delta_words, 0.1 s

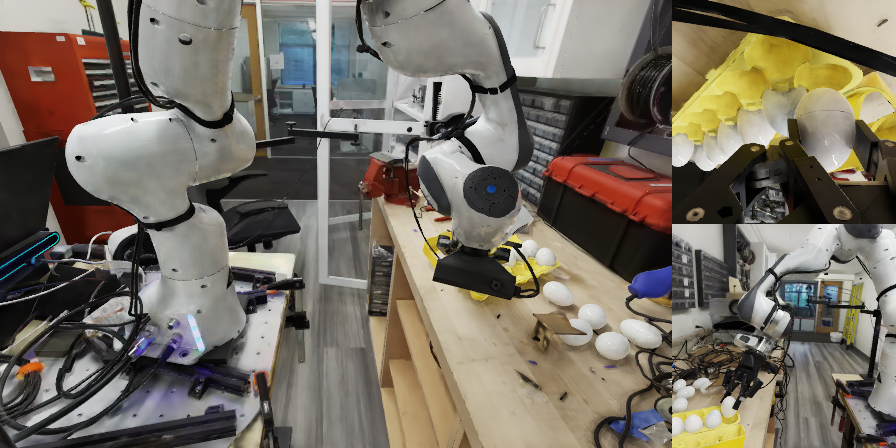R 309 388 627, 29 71 64, -91 0 42, 43. Camera 467, 1 44 90, 100 -2 0

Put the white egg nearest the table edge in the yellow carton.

R left 1 down 4 tipaway 0 close 13
